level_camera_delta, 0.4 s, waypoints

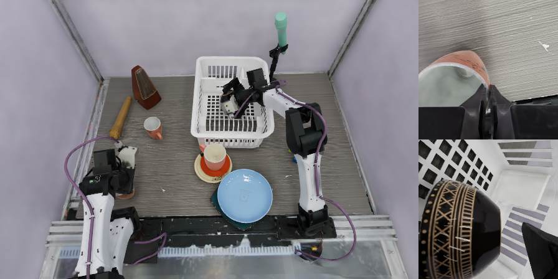R 66 871 719, -74 60 31, -42 -77 48, 89. L -300 860 313, 7 88 47, 98 2 -18, 6. Camera 958, -2 87 50, 100 2 0

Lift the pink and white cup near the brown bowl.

R510507488495500495501 L501480493496499498494
